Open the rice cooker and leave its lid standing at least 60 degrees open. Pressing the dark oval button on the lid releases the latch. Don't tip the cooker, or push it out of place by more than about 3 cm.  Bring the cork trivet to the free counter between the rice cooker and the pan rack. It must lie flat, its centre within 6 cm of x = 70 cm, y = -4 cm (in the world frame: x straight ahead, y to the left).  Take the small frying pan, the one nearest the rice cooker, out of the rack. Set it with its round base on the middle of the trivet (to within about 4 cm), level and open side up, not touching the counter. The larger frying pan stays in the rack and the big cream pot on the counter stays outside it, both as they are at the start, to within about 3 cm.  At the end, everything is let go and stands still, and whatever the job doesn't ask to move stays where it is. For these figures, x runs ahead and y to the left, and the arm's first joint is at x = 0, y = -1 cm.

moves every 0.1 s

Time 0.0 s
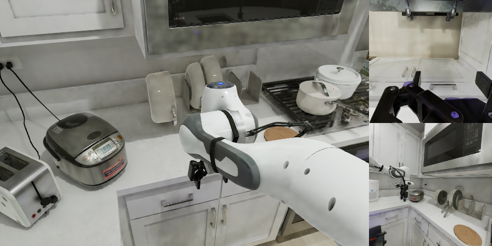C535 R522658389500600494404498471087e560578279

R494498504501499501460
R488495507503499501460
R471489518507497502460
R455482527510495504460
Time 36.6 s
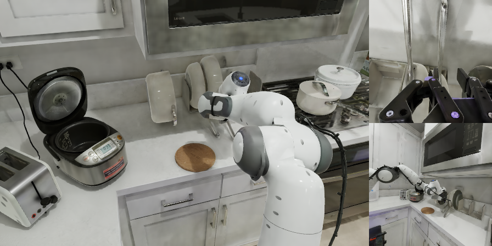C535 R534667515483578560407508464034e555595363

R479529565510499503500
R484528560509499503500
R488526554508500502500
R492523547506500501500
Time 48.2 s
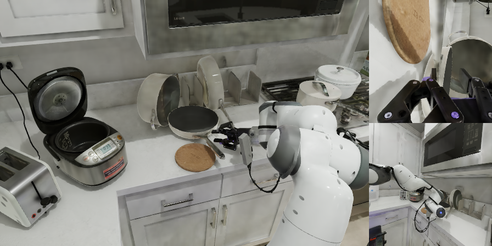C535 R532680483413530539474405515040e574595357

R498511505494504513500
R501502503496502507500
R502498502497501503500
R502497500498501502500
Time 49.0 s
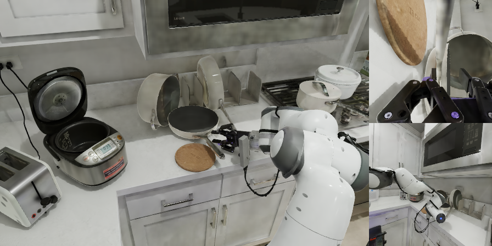C535 R532682485411521541485403518040e578599360

R501502497
R499503497
R499502497
R499502497
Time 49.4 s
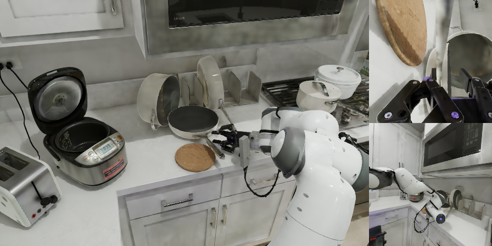C535 R532682485411521541486403520040e578599360

R500501498
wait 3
R499501499
R497501499
R491503498
R486504497
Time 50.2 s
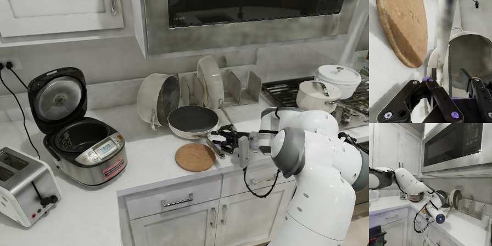C535 R530683484411521541486403521040e578599360

R479506497500500497500
R475507497
R475506498501500497500
R477505498
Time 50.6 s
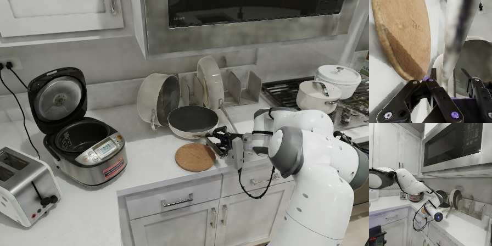C535 R525685483411523539484404522040e576599360

R484503499502502498500
R489501500502502499500
R494500501502502499461
R497499502502502499461
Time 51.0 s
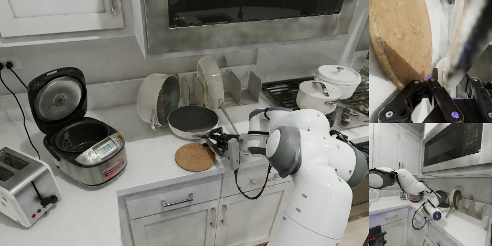C535 R520686482411524539483404523031e575599361

R499499502503502499465
R499498502503502499475
R498496502503502500485
R499499502501502500487
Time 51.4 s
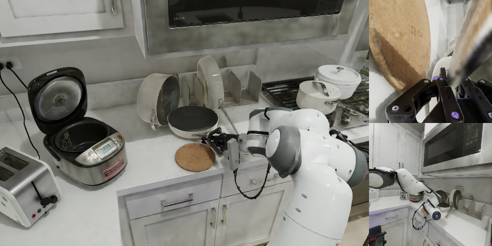C535 R520685483411523540484403520011e575598360

R500502501499502499489
R502504501499501499490
R502504501499501499490
R502504501
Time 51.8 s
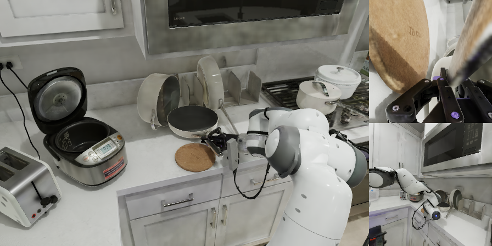C535 R520685483411523540484403520011e574598360

R502504501
R502504501
R502504500
R502504500
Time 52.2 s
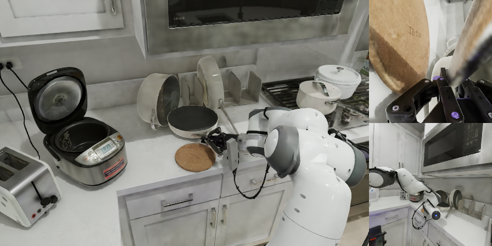C535 R519684483412523541484403520011e574598360

R502504500
R502504500
R502504500
R502504500
R502504500
R502504500
R502503500
R502503500
R502503500
R502503500
R502502501
R502501501
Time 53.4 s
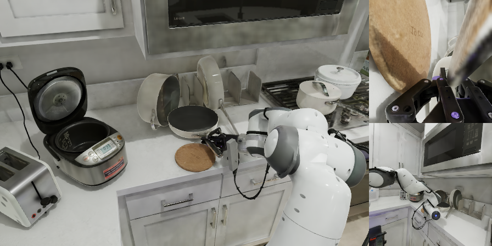C535 R520685483412524541483404520012e574598360

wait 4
R500498500
R500497499501500501490
R501492498503500502490
R501488496505500503490
R502481493508500504490
R502475490510499506490
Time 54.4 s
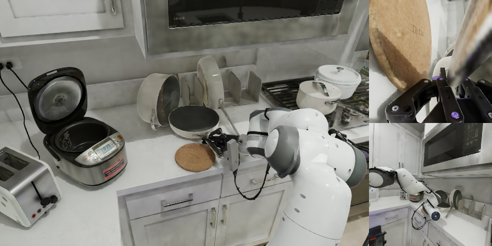C535 R521685483412523542484403520012e574598360

R501470488512499506490
R499465487514498507490
R497464489513497507490
R494462490513497507490
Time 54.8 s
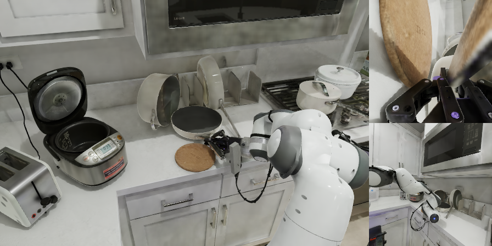C535 R523686481413521545486403518011e575597359

R492461492512496507490
R490461494512496506490
R489461495512496506490
R488461495512496506490
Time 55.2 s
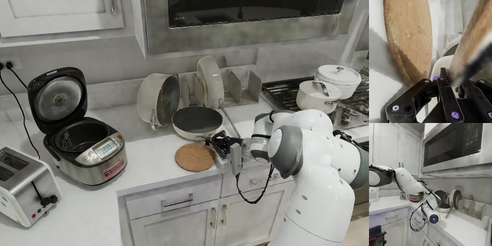C535 R524686480413521545486403518011e575596358

R488461495512496506490
R488461496512496506490
R488463496511495506490
R488467496510495506490
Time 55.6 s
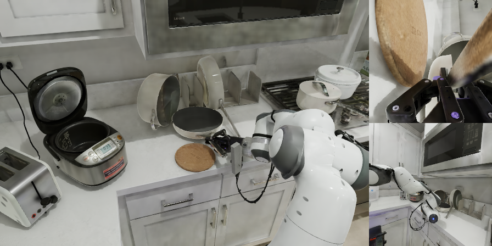C535 R524682480413518546487402514011e575595357

R488472497509495505490
R489478498507496504490
R491483499506497503490
R494487501504498503490
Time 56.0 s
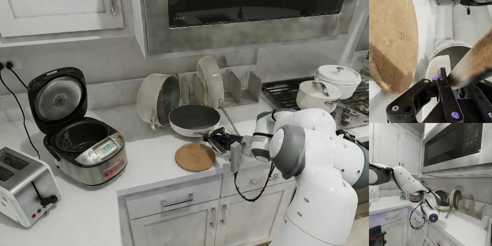C535 R522678478411514544489401509012e575594356

R498491502503499502490
R501496503
R503499503
R502500503
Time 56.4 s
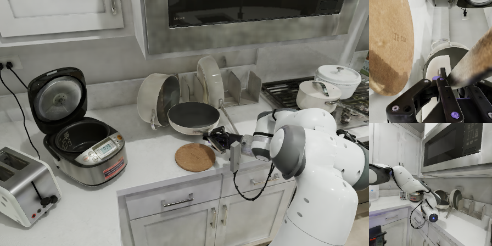C535 R521676478411511543491401507012e575594356

R501500503
R500500503
R499500503
R499501503
R499501503
R499501502
R499501502
R499501502
R499501502
R499501502
R500501502
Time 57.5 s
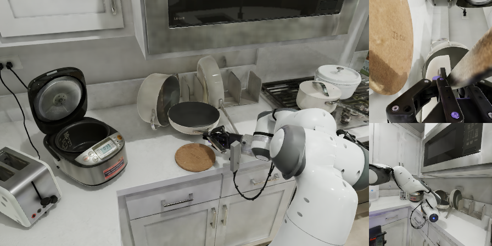C535 R521676479411511543491401506012e575595356

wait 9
R501501496
R501501493
R502501484
R502501475
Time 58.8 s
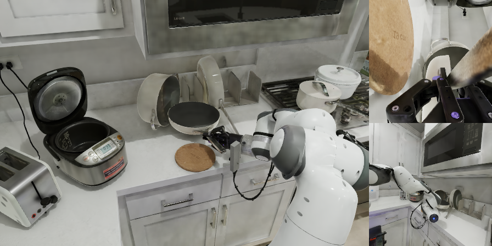C535 R521676479411511543491401507012e575595356

R501501461
R500499448
R498498438
R498497433
